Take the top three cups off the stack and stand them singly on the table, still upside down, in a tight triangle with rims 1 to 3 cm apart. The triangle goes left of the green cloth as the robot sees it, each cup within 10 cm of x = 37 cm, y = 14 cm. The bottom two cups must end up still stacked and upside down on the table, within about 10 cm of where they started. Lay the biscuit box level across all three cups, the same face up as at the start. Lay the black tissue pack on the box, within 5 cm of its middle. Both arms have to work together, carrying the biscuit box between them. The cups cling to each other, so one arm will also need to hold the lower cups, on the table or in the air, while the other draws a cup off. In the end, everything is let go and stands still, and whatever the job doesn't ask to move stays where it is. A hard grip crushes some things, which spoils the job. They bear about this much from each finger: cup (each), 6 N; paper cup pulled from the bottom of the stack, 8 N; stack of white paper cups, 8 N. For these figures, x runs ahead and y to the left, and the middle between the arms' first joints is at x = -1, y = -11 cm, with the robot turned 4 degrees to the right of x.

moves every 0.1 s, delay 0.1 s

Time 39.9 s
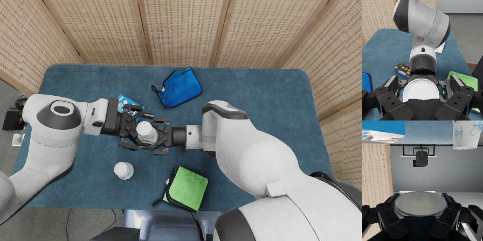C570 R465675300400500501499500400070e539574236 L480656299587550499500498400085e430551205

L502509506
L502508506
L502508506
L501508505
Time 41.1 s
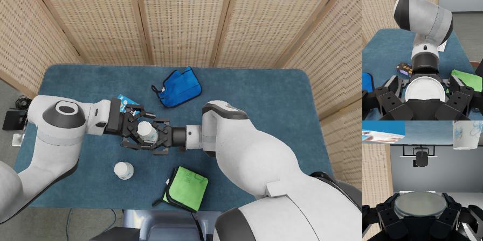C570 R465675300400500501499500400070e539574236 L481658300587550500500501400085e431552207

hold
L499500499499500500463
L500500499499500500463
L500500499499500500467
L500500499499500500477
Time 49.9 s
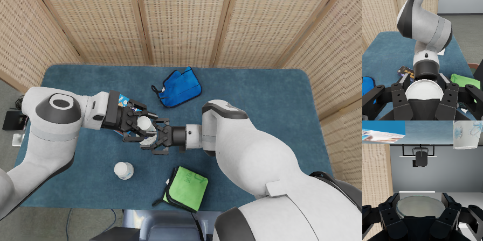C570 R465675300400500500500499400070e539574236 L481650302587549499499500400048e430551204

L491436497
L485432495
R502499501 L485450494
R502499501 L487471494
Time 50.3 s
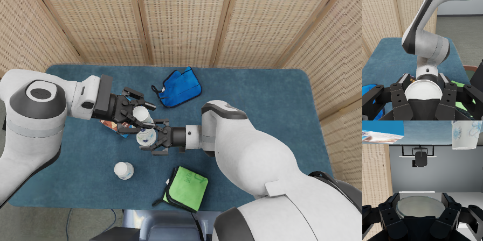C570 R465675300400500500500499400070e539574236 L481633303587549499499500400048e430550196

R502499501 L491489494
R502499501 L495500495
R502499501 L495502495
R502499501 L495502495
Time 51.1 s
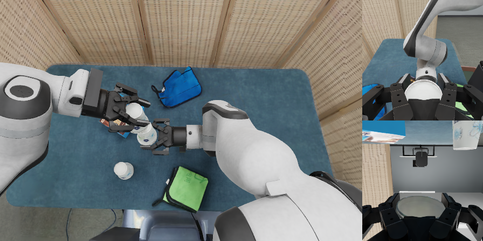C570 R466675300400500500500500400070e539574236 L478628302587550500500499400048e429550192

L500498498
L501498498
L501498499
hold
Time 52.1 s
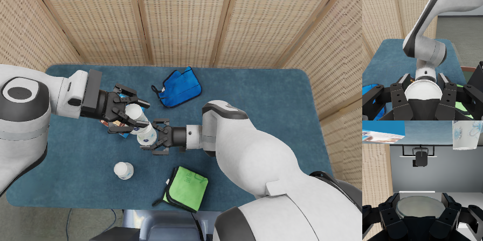C570 R465675300400500500500500400070e539574236 L478628301587550500500500400048e429550191

L465500493
L458503491
L457508489
L458512489
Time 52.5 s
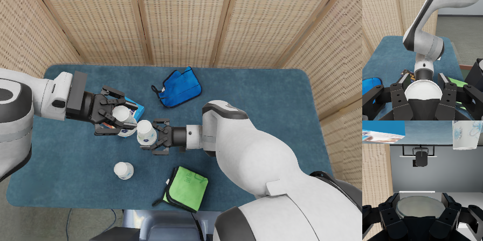C570 R465675300400500500500500400070e539574236 L468629300586550500501498400048e428550190

L461520489503502499500
L464527491503502499500
L468531493
L472539495
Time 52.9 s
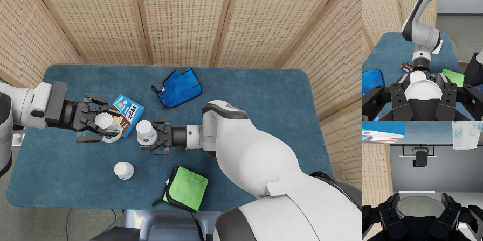C570 R465675300400500500500500400070e539574236 L456633296586551501502499400048e426550190

L475544497
L478545498
L481548500
L483550501
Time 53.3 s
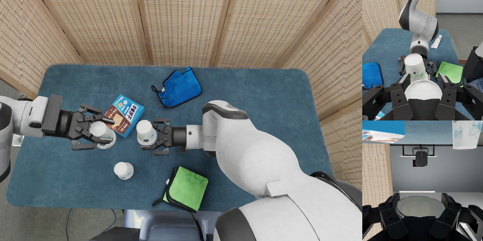C570 R466675300400500500500500400070e539574236 L449644294587550500501499400048e425551196

L484551502
L486553504
L488555506
L490554507
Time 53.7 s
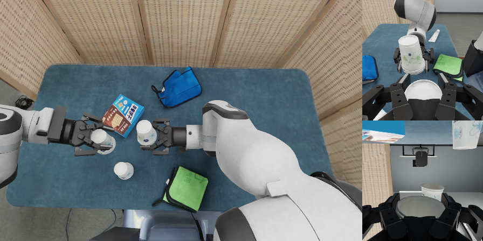C570 R466675300400500500500500400070e539574236 L445658292587550498499498400048e424552205

L492555508
L493556509
L493555509503498500500
L494556510503498500500
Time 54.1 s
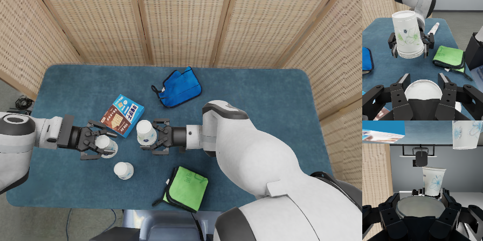C570 R466675300400500500500500400070e539574236 L444672291587550498498498400048e423555215

L495556511
L496553511
L496542513
L497537514
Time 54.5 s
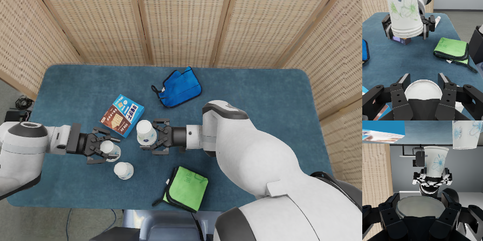C570 R466675300400500500500500400070e539574236 L443685290587549498500497400048e422559225

L497533515503500501500
L497530514503500501500
L497528513503500501500
L497526513503499501500
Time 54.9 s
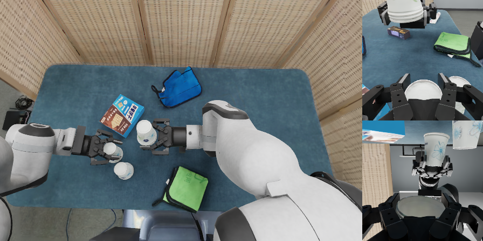C570 R466675300400500500500500400070e539574236 L443692290587549498499497400048e422562232

L497524513503499501500
L497522513503499501500
L497521512503499501500
L497520512504499501500
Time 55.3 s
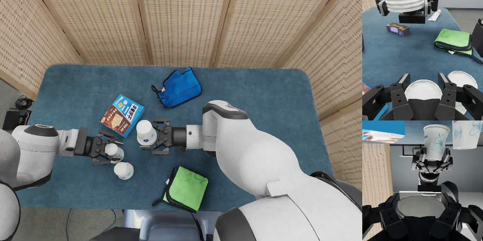C570 R466675300400500500500500400070e539574236 L443696290587550497499497400048e422564235

L497520512504499501500
L497517512503499501500
L497514512503499500500
L497512512503499500500
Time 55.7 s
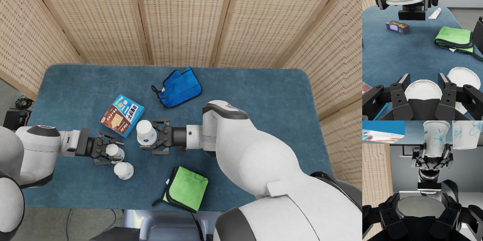C570 R466675300400500500500500400070e539574236 L443699290587550497499497400048e422566237

L498510512503499500500
L498510511503499500500
L498509511503499500500
L498509509503499501500
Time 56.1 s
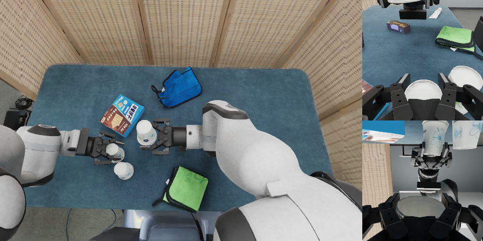C570 R466675300400500500500500400070e539574236 L443699292587549498499498400048e422566238

L498508506
L499505503
hold
hold
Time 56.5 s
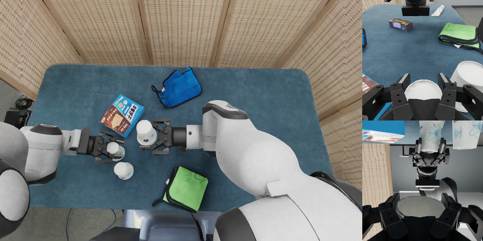C570 R466675300400500500500500400070e539574236 L443702293587550500500500400048e421568240

L500498500
L500498500
L500498499
L500498499
L500498499
L500498499
L500498499
L500498499
L501498499
L501498499
L501498498
L501499498
L501499498
L501499498
hold
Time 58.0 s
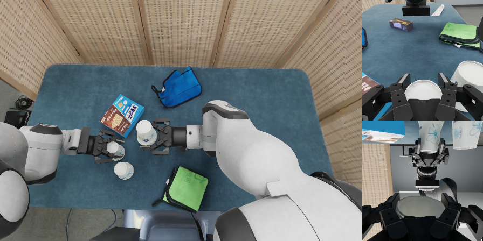C570 R466675300400500500500500400070e539574236 L443701294586550500500500400048e421568240

L500500499499500500517
L500500500500500500517
L500500500500500500514
hold
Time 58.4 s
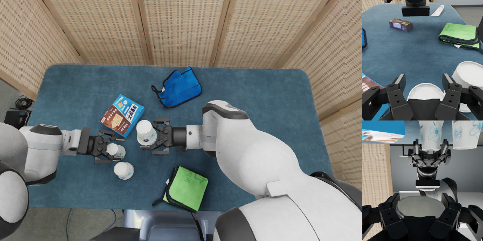C570 R466675300400500500500500400070e539574236 L443701293587550500500500400063e421567240

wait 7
L498489500
L497478500
L497458501
L498440500
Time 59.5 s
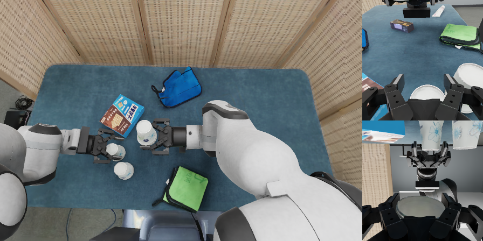C570 R466675300400500500500500400070e539574236 L443699294586550501500501400066e421566237

L504427500499501499519
L510419499499501499519
L519419500498501499516
L527421500498502499506
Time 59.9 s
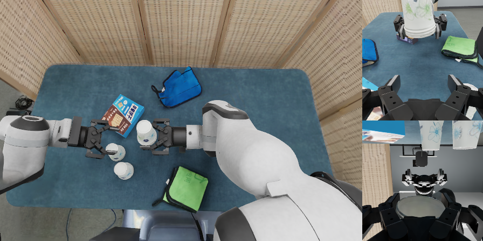C570 R466675300400500500500500400070e539574236 L444680297586550502501502400082e423558225

L533425501
L537428502498503500500
L541434502498503500500
L545439503498502500500
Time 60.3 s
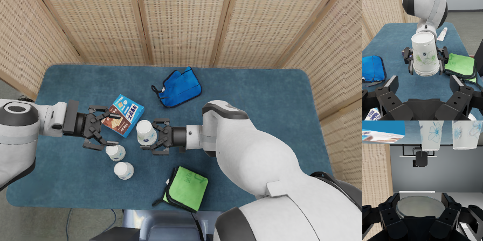C570 R466675300400500500500500400070e539574236 L452658301587550502502502400085e425553209

L547465501498502500500
L547489502
L545508503
L533516502
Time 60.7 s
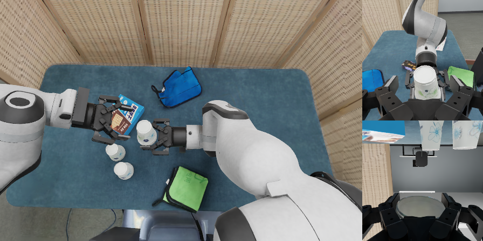C570 R466675300400500500500500400070e539574236 L466646301586550501500502400085e428551200

L526520501
L520520503
L518520504
L517519504
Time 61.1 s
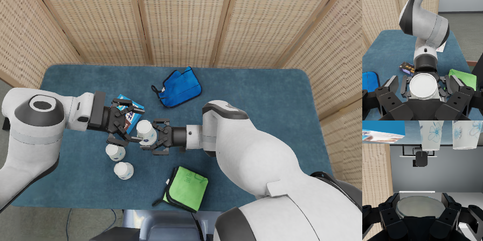C570 R466675300400500500500500400070e539574236 L473650301586550501501500400085e429551201

L515517504
L513515504
L512514504
L511513503
